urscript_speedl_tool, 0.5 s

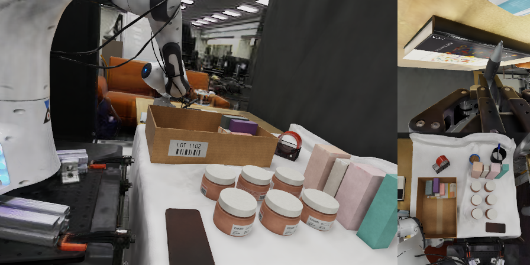R -15 246 1216, 54 46 70, -78 -3 62, 12. Camera 347, 6 31 95, 98 -19 0

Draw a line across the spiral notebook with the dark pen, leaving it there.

speedl(in_tool([0.079, 0.039, -0.078, 0.49, 0.41, 0.43]), a=5)
rq_move(254)
